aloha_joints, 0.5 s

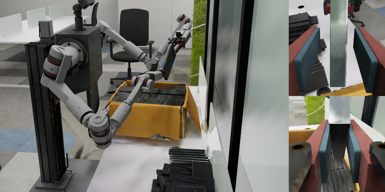R joints 157 -49 -147 -116 85 30 -7, 436 -3 430, 34 93 -11, 94 -34 7, 13. L joints -144 -97 80 -92 -86 127 42, 487 151 514, -29 -89 -35, -94 34 -7, 31. Camera 519 -1712 919, -10 93 -34, 99 10 0
[-2.522, -1.689, 1.395, -1.601, -1.499, 2.220, 0.733, 0.40, 2.749, -0.859, -2.566, -2.019, 1.478, 0.515, -0.122, 0.17]

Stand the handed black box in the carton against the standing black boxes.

[-2.516, -1.664, 1.429, -1.606, -1.526, 2.191, 0.728, 0.27, 2.651, -0.943, -2.435, -1.990, 1.436, 0.619, -0.153, 0.09]
